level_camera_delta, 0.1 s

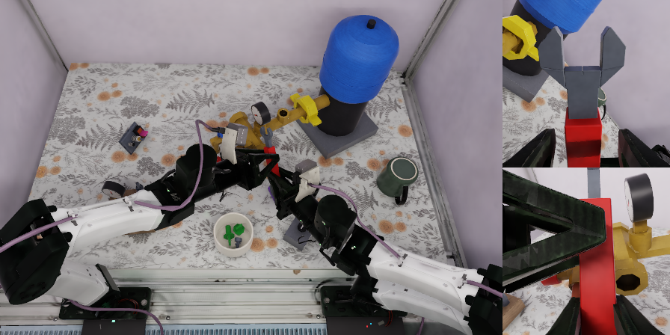R 83 735 399, -57 9 81, 81 20 55, 18. L 64 700 425, 84 16 52, 49 -63 -60, 42. Camera 956, 3 87 49, 100 -4 0

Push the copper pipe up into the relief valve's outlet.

R502503502500501499482 L499505499500500501501
